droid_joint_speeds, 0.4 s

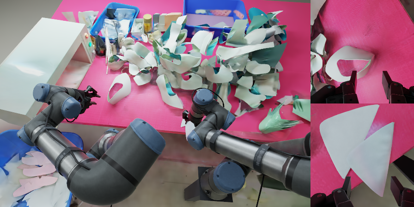R joints -43 -74 -145 -51 90 85, 291 -188 61, -1 -1 -100, -63 -78 1, 60. L joints -33 -60 -139 -77 55 185, 365 350 176, 43 -39 -82, -67 48 -57, 40. Camera -140 3 1012, 51 2 -86, 6 -100 1

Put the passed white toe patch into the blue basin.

[0.17, 0.19, -0.07, -0.11, 0.00, -0.51, 0.31, -0.32, -0.22, 0.23, -0.43, -0.33, 0.66, 0.54]
